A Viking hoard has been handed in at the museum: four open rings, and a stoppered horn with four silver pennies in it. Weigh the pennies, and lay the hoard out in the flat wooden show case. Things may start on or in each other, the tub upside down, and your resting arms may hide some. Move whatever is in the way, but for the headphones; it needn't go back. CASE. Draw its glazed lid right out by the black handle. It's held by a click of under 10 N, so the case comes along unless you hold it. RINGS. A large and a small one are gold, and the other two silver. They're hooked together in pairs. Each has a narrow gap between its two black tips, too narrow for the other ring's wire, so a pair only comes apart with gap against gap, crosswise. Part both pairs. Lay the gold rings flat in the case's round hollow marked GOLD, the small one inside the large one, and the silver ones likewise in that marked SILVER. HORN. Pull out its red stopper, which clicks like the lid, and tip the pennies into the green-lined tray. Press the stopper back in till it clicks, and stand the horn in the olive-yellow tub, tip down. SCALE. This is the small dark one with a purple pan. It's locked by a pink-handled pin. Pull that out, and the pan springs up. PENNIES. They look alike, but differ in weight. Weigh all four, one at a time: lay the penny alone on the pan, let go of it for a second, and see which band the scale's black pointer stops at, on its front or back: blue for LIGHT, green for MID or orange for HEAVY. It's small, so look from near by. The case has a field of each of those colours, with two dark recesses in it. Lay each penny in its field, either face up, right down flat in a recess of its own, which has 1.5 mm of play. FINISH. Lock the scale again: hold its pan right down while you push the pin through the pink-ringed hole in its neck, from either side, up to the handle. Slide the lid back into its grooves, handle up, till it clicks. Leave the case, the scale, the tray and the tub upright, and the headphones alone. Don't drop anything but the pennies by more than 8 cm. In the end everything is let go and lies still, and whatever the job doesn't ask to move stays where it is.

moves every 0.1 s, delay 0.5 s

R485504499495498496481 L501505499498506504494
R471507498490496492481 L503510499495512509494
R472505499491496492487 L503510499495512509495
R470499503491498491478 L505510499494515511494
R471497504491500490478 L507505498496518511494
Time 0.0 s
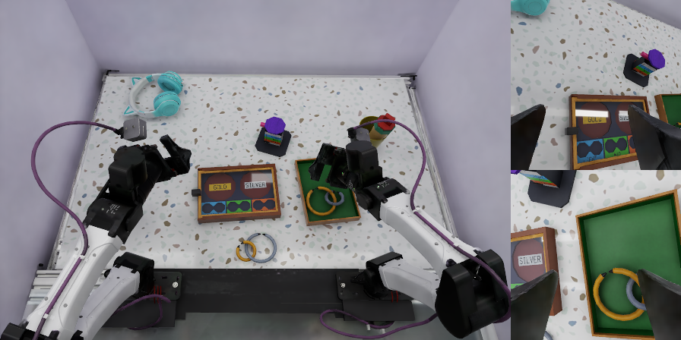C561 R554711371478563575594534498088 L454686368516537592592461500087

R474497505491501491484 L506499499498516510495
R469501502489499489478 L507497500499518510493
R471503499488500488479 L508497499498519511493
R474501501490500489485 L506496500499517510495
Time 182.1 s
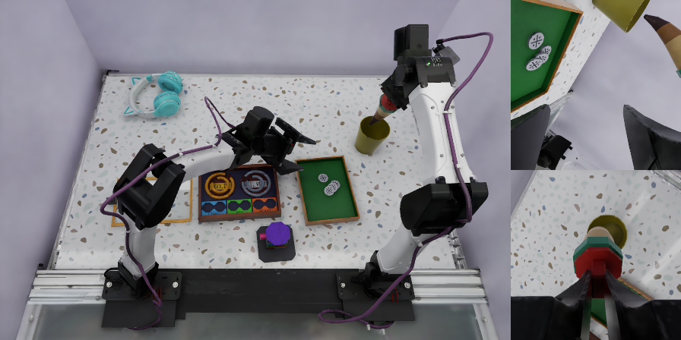C561 R595669401541573554560522423014 L543704378580553528534421551076

R497543500
R498521502506501498490
R498510506509501498490
R498507507510502498490
R498513503508502498490
R499511501505502499490
R499508502506502499490
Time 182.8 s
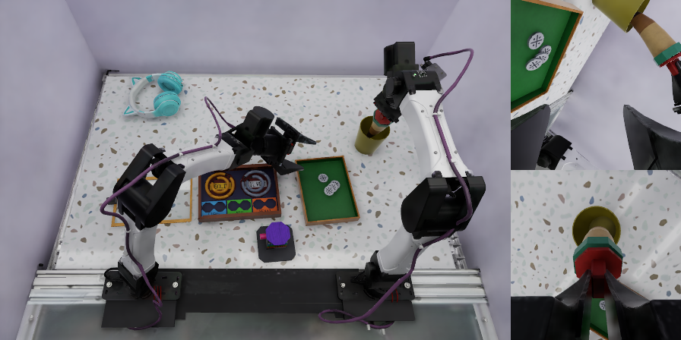C561 R595685400542577548560516422014 L543704378580553528534421551076

R499505502506502500490
R499508500505502500490
R498506499504502500490
R498505500505502500490
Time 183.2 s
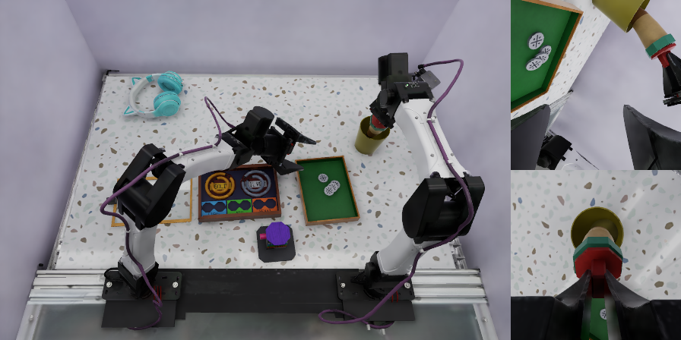C561 R595690401543575550560518422014 L543704378580553528534421551076

R498505499505501500490
R498506498504501500490
R498504498504501500490
R498499499505501500490
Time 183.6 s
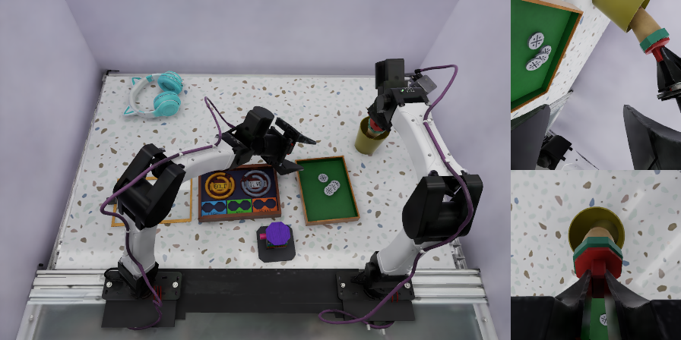C561 R595694401544574551560518422014 L543704378580553528534421551076

R498498498504501500490
R498498498503501500490
R498498497503501500490
R498498497503501500490
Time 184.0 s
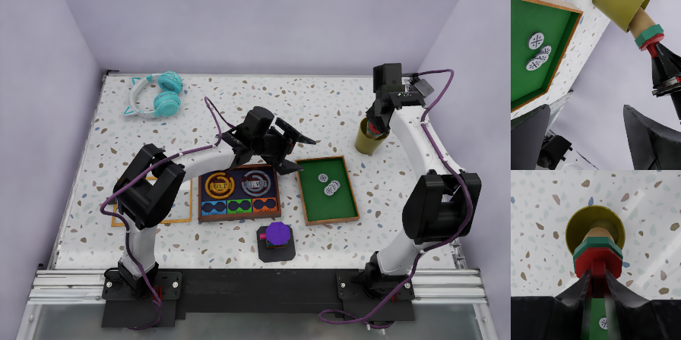C561 R595697401544574551560518422014 L543704378580553528534421551077

R499498497503501500490
R499498498502501500530
R500498500502501500530
R500500501501501500527
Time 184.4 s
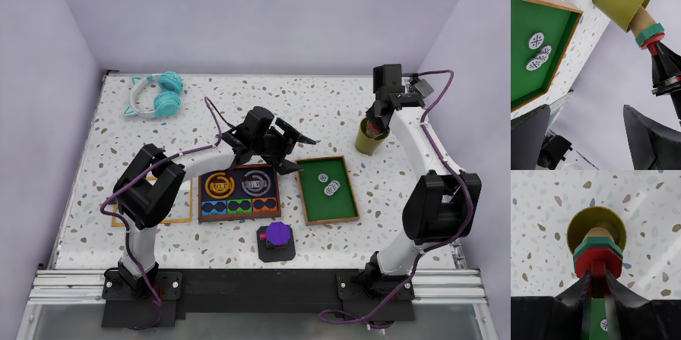C561 R595697402544573552560519422014 L543704378580553528534421551077

R500503499
R500506498
R499506498
R499506498
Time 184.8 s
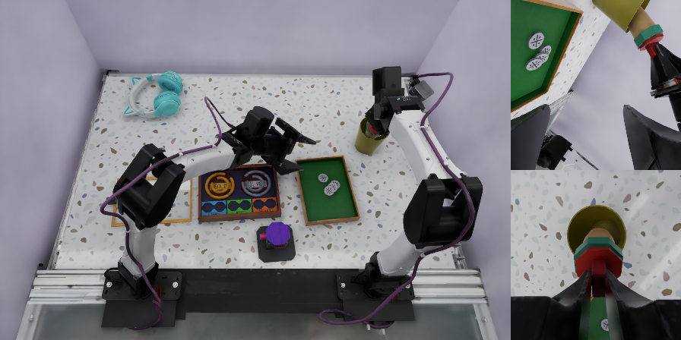C561 R595696401544572553560521423016 L543704378580553528534421551077

R499505498
R499505498
R499504498
R500504499
R500503499
R500503499
R500503499
R500503499
